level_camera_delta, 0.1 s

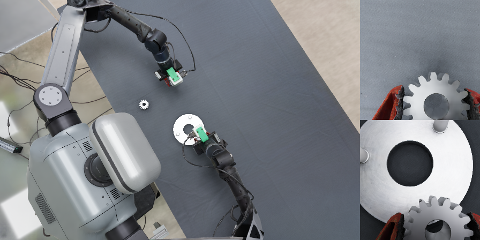R 93 1169 53, -26 87 42, 85 0 53, 42. L -25 1168 295, 26 87 -42, -84 -1 -54, 42. Camera 1231, 0 99 11, 100 0 0

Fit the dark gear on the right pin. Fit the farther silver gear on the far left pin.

R498504501501499500458 L500500500500500500458
